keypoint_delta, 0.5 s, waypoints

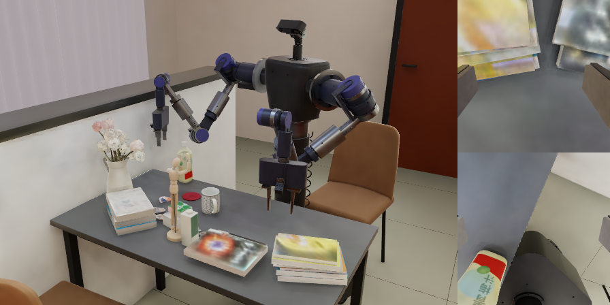R -349 710 2124, -2 100 1, 15 -1 99, 90. L 177 687 1325, -3 100 -8, -95 0 31, 70. Camera 891, 0 34 94, 100 0 0

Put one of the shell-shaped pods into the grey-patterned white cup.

R500500500 L401524544477489487413475409
